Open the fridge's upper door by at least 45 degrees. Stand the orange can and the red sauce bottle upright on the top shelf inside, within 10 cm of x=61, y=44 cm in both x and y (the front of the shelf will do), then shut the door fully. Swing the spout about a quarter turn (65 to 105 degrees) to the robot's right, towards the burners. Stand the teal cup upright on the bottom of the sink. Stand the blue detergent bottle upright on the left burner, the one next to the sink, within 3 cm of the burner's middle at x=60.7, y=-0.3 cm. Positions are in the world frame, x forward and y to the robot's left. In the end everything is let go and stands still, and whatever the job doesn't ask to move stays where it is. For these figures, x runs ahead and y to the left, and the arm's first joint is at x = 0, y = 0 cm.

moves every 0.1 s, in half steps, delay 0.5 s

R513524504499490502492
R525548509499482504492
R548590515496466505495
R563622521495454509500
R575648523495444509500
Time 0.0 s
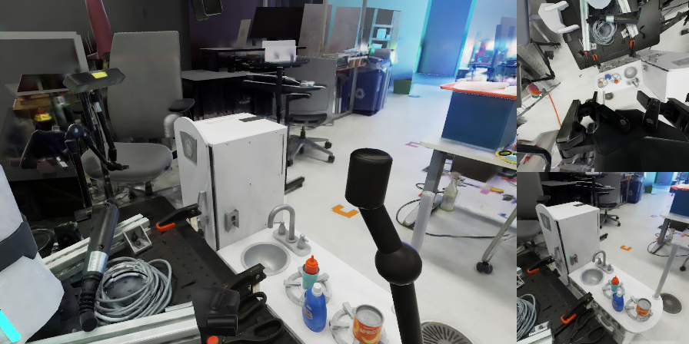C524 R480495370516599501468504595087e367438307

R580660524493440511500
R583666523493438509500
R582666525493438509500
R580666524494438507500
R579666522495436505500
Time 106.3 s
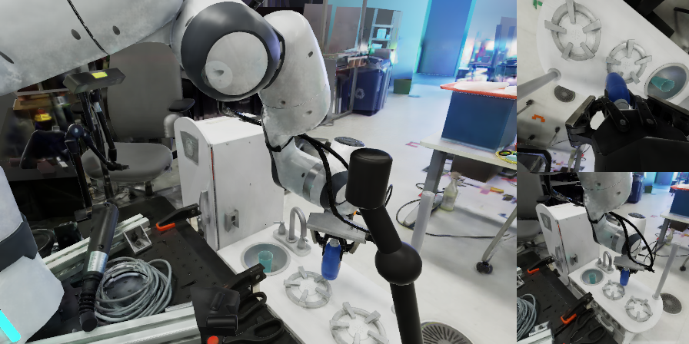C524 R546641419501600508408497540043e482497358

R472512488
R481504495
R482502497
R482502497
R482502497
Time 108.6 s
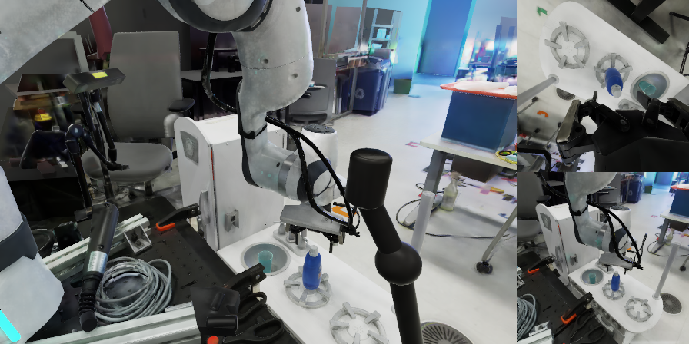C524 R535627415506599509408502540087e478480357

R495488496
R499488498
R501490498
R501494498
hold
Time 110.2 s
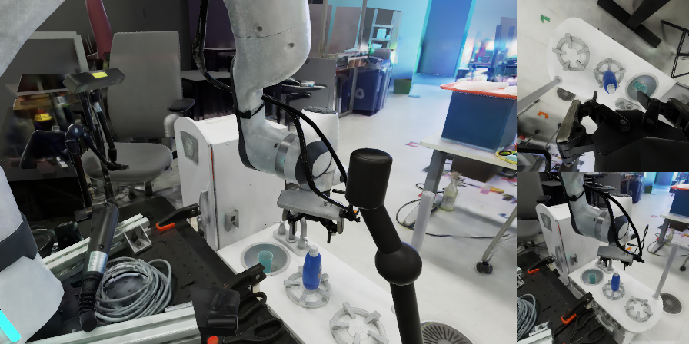C524 R532622412504600508408500540087e476472354

hold
hold
hold
hold
hold
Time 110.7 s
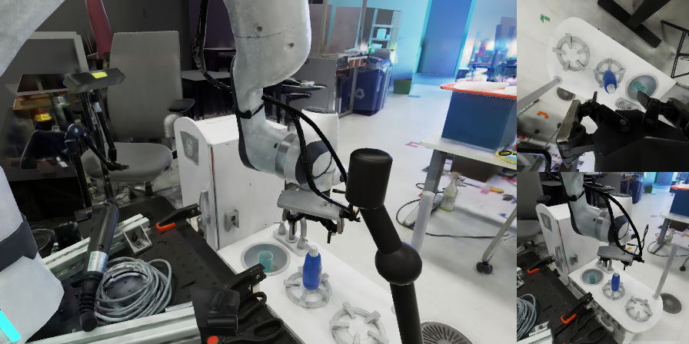C524 R532622412504600508408500540087e476472354

hold
hold
hold
hold
hold
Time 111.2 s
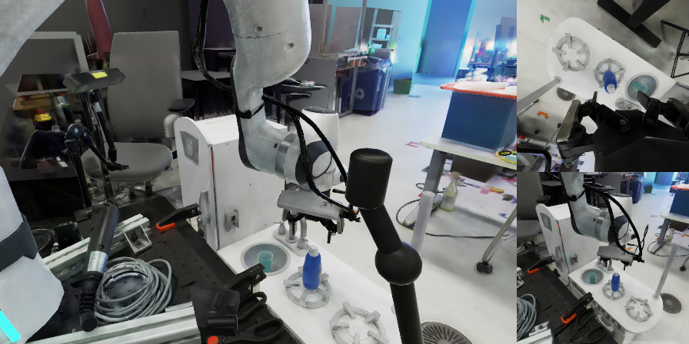C524 R532622412504600508408500540087e476472354

done
